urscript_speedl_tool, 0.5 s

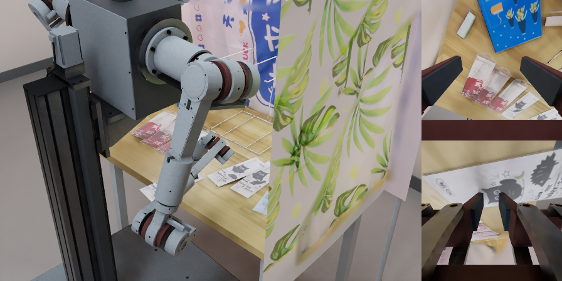R -103 1081 1425, -31 81 50, -89 -5 -46, 22. L -144 927 1921, 1 100 -2, 99 -1 -13, 78. Camera 1104, 0 55 84, 100 0 0

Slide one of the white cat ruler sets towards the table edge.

speedl(in_tool([-0.010, 0.003, -0.019, -0.01, 0.00, 0.03]), a=5) # right
rq_move(110) # right
speedl(in_tool([-0.036, 0.027, 0.016, -0.07, -0.11, -0.19]), a=5) # left
rq_move(0) # left
